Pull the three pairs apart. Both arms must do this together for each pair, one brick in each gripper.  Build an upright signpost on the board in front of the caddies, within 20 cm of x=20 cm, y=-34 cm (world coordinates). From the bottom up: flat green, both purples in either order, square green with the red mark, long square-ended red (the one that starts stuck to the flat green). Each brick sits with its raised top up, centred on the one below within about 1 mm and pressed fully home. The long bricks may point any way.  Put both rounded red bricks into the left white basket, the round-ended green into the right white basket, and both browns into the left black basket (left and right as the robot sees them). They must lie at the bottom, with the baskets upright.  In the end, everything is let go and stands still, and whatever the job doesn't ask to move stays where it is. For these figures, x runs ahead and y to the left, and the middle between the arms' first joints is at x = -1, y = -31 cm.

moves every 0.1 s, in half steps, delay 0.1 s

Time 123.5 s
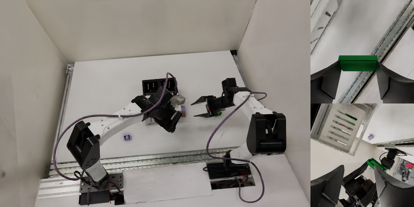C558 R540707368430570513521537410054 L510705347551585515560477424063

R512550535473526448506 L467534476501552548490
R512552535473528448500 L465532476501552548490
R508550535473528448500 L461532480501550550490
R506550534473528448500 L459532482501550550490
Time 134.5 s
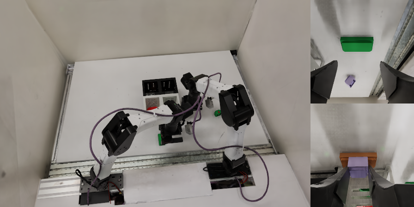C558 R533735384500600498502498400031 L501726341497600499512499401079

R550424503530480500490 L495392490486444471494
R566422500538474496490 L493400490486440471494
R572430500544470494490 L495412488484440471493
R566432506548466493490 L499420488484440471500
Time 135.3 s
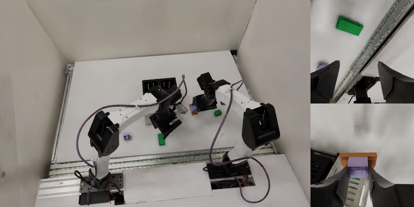C558 R547719378498597525522525406031 L499709341518598490557482420071

R525436513553464491490 L492438496482442471494
R521434513553466491490 L496438500484442471494
R511432513553466491490 L500438506484442469494
R505432512553468491490 L501438510486442469500
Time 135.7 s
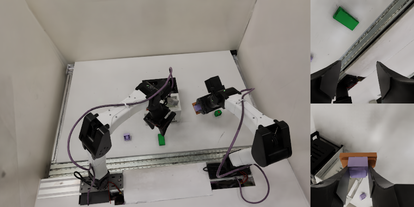C558 R550713376494590542536542417031 L496703341528595489574471440065

R497432512555468491490 L501436514486442467500
R489432509554468493490 L501436516488442467500
R477430509554468493490 L501434520488444467500
R468426506554466493490 L501434522488444467500
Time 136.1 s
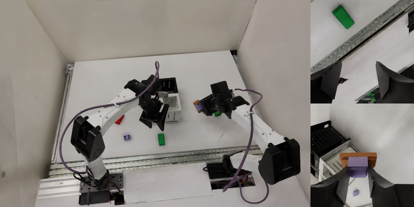C558 R550706374488581558548556432031 L495698343539592491585460464064

R458424506556468493490 L503434526488444467500
R454424505556470493490 L500436528488444467500
R448424503556472493490 L500434532488444467500
R444420505556472495490 L498434534488444467500
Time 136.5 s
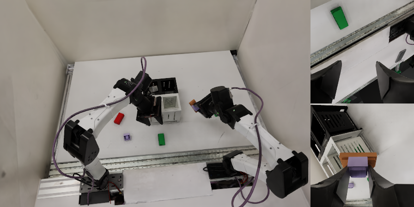C558 R543700370478569569559566453031 L493693346549587497587451491064

R436422504558474495490 L498432538490444467500
R432420504558474497490 L496432540490446467500
R422428502560476497490 L496432542490446467500
R418430503560478499490 L496432544490446467500
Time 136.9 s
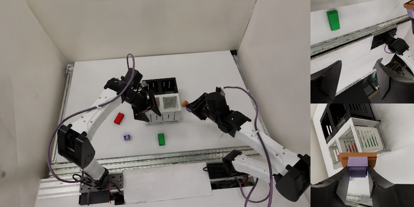C558 R532694366467556576567571477031 L491688351556583506581444518064

R441438511550488503490 L498442532495460474500
R441442513548490505490 L498444532495462474500
R441448517546492507490 L498444532497466476500
R437458513542492504490 L496446534497466476500
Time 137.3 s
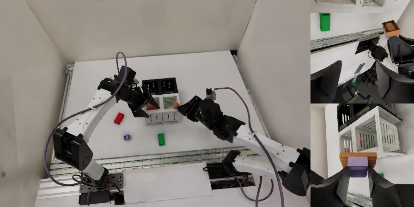C558 R522692363458543580569572498031 L490684356560579513571440537064

R438462507538490506490 L502456530501472480500
R451456511536496508490 L509464523503480482500
R459452514534498510490 L513470517507486484500
R465454514530498510490 L511472517507490486500
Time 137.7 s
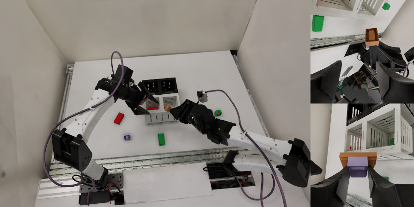C558 R513693361452535580570571511031 L490683360561577518562439549064

R469456514528500510490 L509472517509492486500
R475460513524500509490 L507472514511494489500
R475462511522500509490 L507476514511494489500
R477464509522500507490 L507476512509496490500
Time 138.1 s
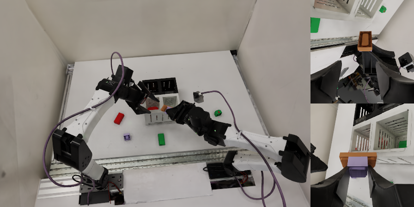C558 R509692361449530581569570517031 L491683362562576520559438552064

R477466509520500507490 L509476513509496490500
R481468509520500507490 L507474510511496491500
R487466511516502507490 L507474510511498491500
R493466512516502509490 L506476508510498493500
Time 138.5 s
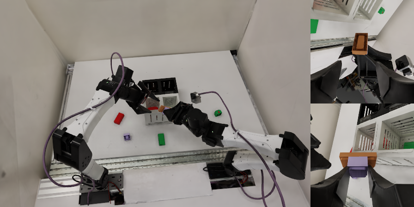C558 R506692360448527581569569521031 L491683362563575521557438553064

R495464512514504509490 L506476506510500493500
R495464510514502509490 L506476506508500492500
R495466510512504507490 L504476506510500493500
R495470510512502507490 L504478504508500494500
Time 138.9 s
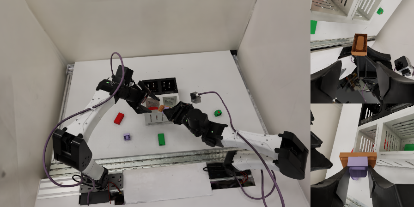C558 R506691361448525581569569522031 L491683363563575522557437553064

R496476508508502506490 L502480502506500494500
R498482506506502504490 L502484498504500496500
R498490504 L500490498
R500496502 L500494498
